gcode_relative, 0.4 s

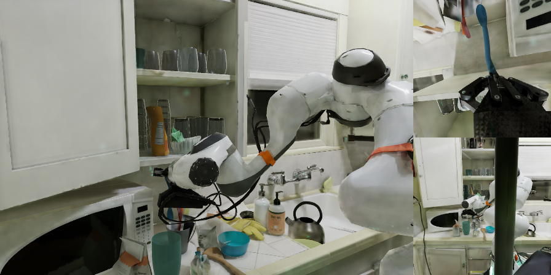R 656 -225 306, 71 -66 -22, 70 70 17, 10. Camera 167 555 523, 39 -91 -10, -92 -40 -1

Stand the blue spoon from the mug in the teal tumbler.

G91 G1 X-17.5 Y40.3 Z20.3 A2.2 B-1.2 C0.4 S0.0
